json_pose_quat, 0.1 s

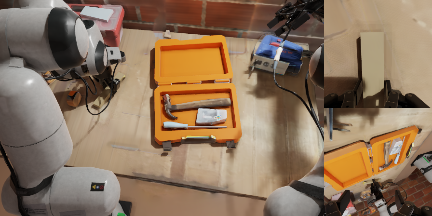R 651 -233 247, -38 72 -58, -90 -14 41, 79. L 508 384 11, 0 0 -100, -38 -92 0, 45. Camera -107 -6 915, 51 14 -85, 15 -99 -8
{"right": {"position": [0.651, -0.233, 0.247], "rotation": [0.125, -0.615, 0.643, 0.439], "gripper": 0.079}, "left": {"position": [0.508, 0.384, 0.011], "rotation": [0.002, 0.981, -0.195, -0.002], "gripper": 0.045}}

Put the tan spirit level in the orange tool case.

{"right": {"rotation": [0.126, -0.614, 0.643, 0.440], "gripper": 0.080}, "left": {"position": [0.506, 0.384, 0.015], "gripper": 0.004}}
